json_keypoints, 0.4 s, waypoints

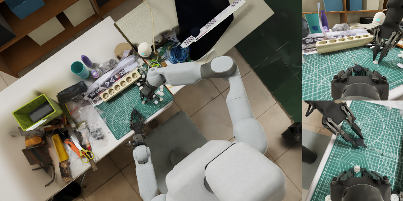R 465 -9 10, -12 36 -92, 95 31 0, 21. L 444 77 16, 83 -36 -42, -40 -92 0, 32. Camera 261 85 1481, 12 -9 -99, -59 -81 0
{"right": {"points": [479.0, -52.9, 121.0, 445.9, -15.9, 9.9, 484.5, -3.1, 10.1]}, "left": {"points": [344.6, 120.2, 66.0, 434.0, 53.0, 15.5, 454.8, 100.3, 15.6]}}

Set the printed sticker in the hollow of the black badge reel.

{"right": {"points": [476.6, -42.6, 138.0, 445.0, -5.2, 26.9, 479.8, 6.4, 26.9]}, "left": {"points": [344.6, 120.3, 65.8, 434.7, 54.5, 15.4, 454.1, 98.8, 15.5]}}
